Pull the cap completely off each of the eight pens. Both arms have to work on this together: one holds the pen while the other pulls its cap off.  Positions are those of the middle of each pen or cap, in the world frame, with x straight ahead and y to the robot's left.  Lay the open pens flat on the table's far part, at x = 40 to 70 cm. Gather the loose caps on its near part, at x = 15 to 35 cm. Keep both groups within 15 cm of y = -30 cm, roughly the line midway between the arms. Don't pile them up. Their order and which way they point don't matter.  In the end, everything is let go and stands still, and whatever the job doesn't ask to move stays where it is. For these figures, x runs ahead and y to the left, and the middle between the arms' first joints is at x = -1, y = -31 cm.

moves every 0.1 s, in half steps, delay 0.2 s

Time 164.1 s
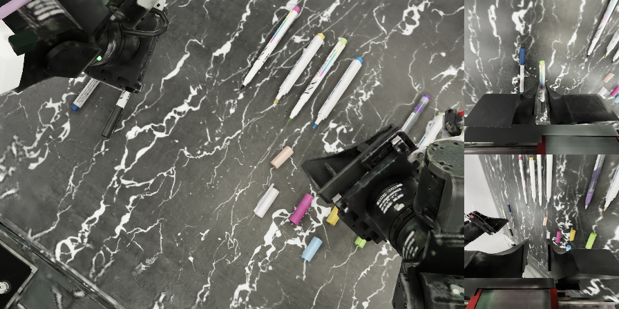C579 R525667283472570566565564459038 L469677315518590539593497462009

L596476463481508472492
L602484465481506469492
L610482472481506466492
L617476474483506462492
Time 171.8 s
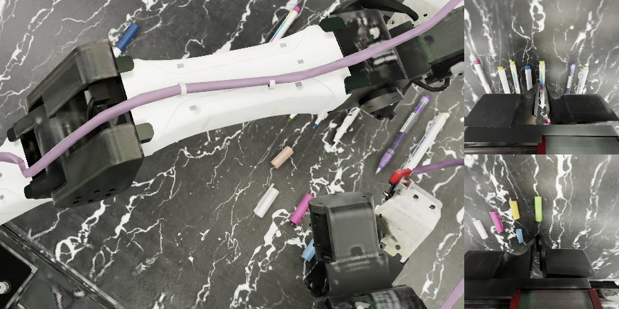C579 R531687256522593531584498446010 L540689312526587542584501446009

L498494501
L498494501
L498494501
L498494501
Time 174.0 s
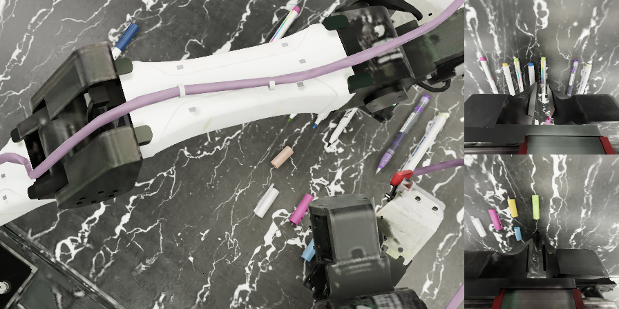C579 R531685255523592530585496447022 L538686311523588542584504446021

R500452516508500517500 L414438491497498500508
R500466523508500519500 L417472504
R499468531510500520500 L426492520
R497464541515498522500 L427500527498500494500
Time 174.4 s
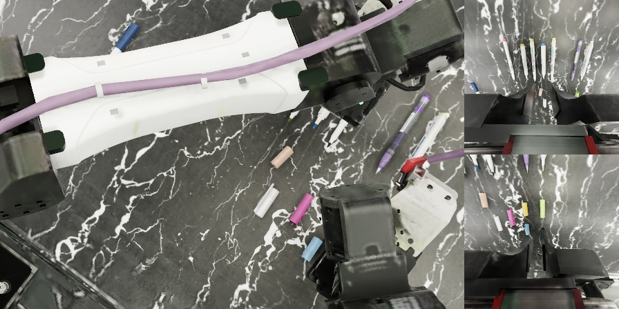C579 R531676258519592535585503447022 L525671307521589541584505446032

R496464549517498522517 L432492530500500490500
R495466555520498522517 L440484530500502487500
R495468558520498522513 L440482527501502489500
R494472561520498522500 L437484527501502489500
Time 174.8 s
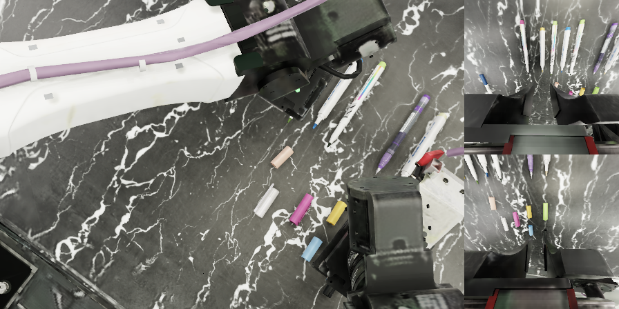C579 R531675261512592536584510446026 L511674309517590539585507447032

R494474563520498522500 L434490526501504492500
R496480562519498521500 L433494525501504492500
R496482562517498522500 L433494525501504492500
R496482562517498522500 L433494525501504492500
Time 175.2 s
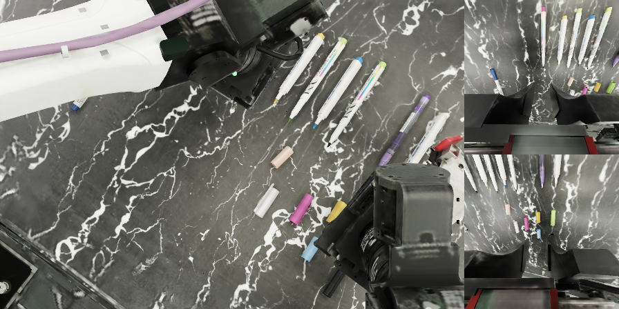C579 R531672267503590544582523447038 L496673312518590538585505448032

R496480562519498521500 L433494525501504494500
R496478562520498522500 L431496526501504494500
R496478562520498522500 L430498525501504494500
R497476564520498522500 L429500523499506496500
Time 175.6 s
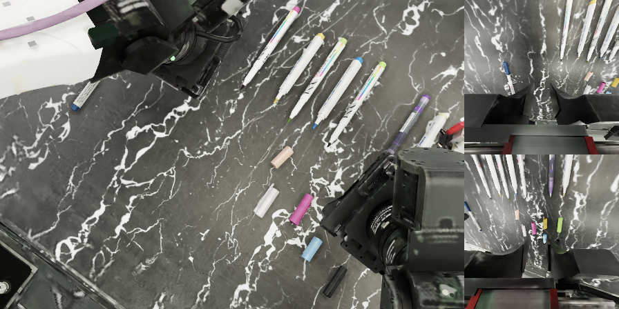C579 R531672272496588548580532448038 L484674314518591538586504448032

R498476565520500522500 L429500523499506496500
R496474567521500524500 L429500523499506496500
R497474564521500524500 L433502522499506496500
R497474564520500525500 L438512518499506496500
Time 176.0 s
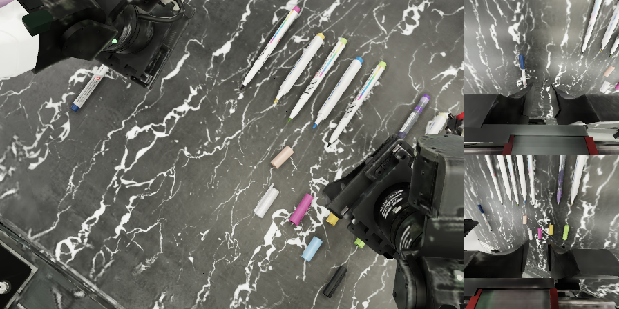C579 R532671277489584553577541451039 L470675317518591537586504449032

R497472561519500524500 L448518518502508496500
R497474558517502522500 L458524515500508497500
R498474552518502519500 L478526515502508496500
R499476547516502518500 L495524517502508493500
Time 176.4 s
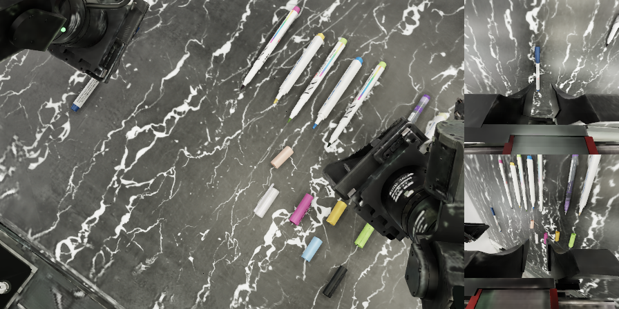C579 R532671283481579558573551454039 L456677319517592536587504450032

R499476544515502516500 L506524513502506493500
R501476540514502514500 L507522512502504493500
R501476537511502511500 L510518513501502494500
R502478534511500511500 L509520511
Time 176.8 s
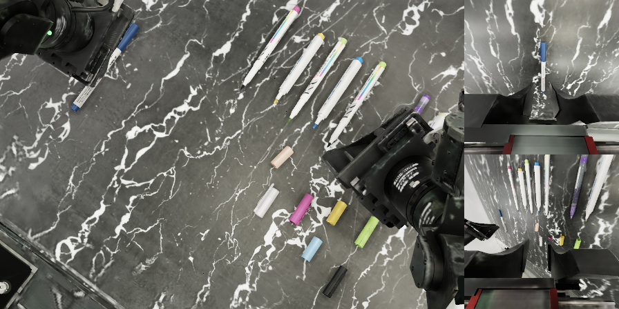C579 R531670287477576561570556456039 L453681320518592535585504448032

R503478536511500511500 L509520511
R502480534510502513500 L507526509
R503482533510502513500 L508530507
R502480532510502510500 L507524505
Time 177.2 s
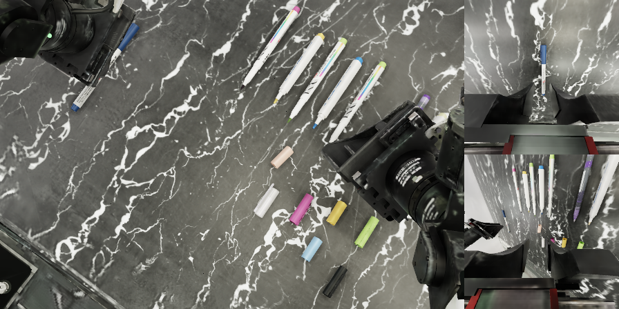C579 R531669288475574563568559457039 L453683320519591537585503448032

R502480529509502508500 L508518507
R503480526508502507500 L508512507
R504482525508502507500 L508510507
R504484525508500507500 L507512505
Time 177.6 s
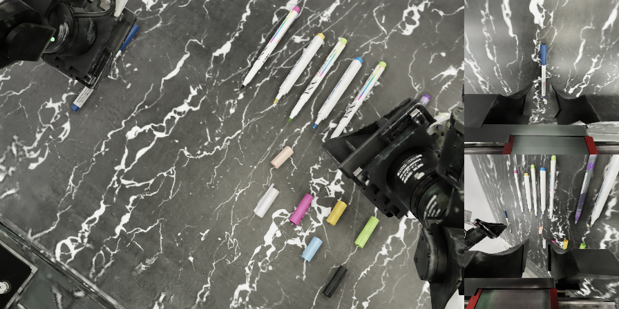C579 R531669289474573563567561458039 L453685320519591536585503448032

R503484523508500507500 L505512503
R503486520507500505500 L505510503
R501490512 L504504505
R499494506 L504498505
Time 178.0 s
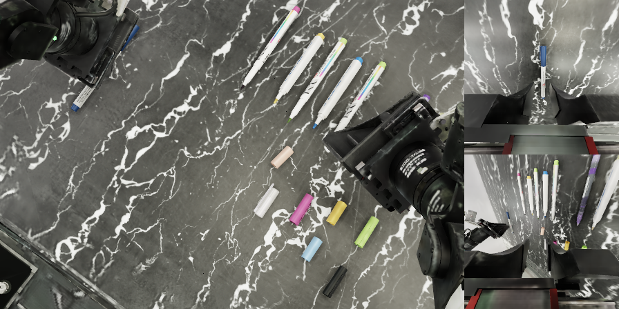C579 R532668291473571565566563459039 L454686321519591536585502448032

L502496503
L502496503
L502496503
L502496503
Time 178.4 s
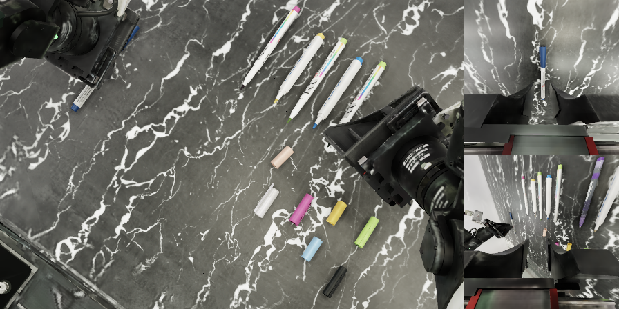C579 R532667292472570566565564460039 L454687321520592535585502448032

L502496503
L502496503
L502496503
L502496503
L502496503
L499510498
L498522494
L498528494
L494536489
L490540485
L492538486
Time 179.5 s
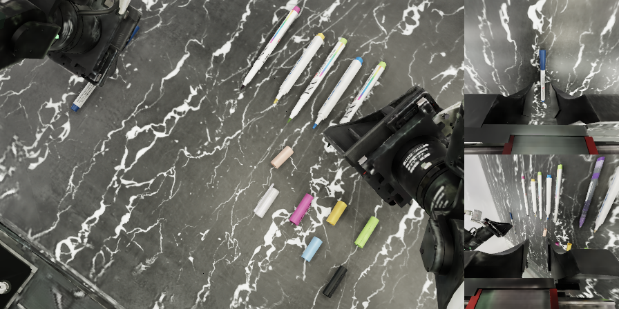C579 R532667292472570566565564460039 L455687322521591537585501448032

L492536486
L493536488
L492530486
L492524486
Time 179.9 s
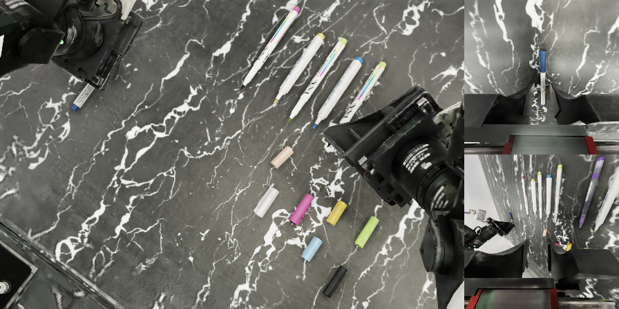C579 R532667292472570566565564460039 L454691322521591536585501448032

L490522485497500502468
L490522485497500502468
L489522483498500504481
L486522483497500505492
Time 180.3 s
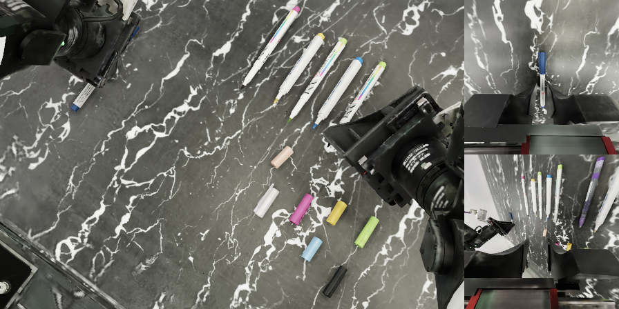C579 R532667292472570566565564460039 L455691322522590537585501447015

L486522483497498505492
L483522485495498507492
L485492484495498507492
L483462485495498507492
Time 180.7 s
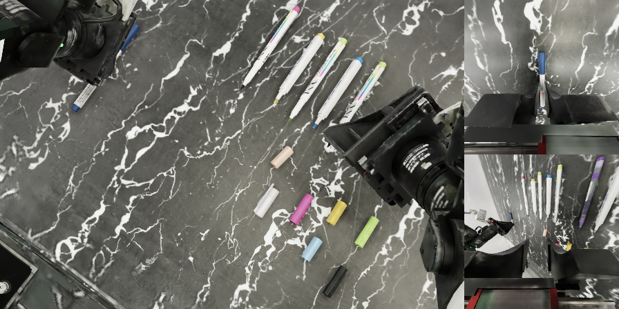C579 R532667292472570566565564460039 L455691322523590538585500447009

L485454484495498507492
L488424484494498505492
L497400492497498500492
L502384499498498494492
L525400480494500489492
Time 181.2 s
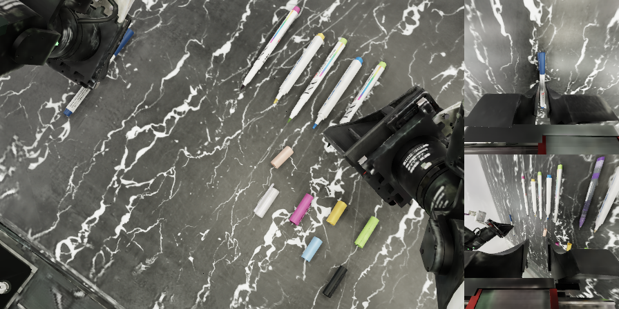C579 R532667292472570566565564460039 L454688320521592534585501447009

L545426457486500486492
L560450440481500482492
L575466433478498479492
L583472437479496473492
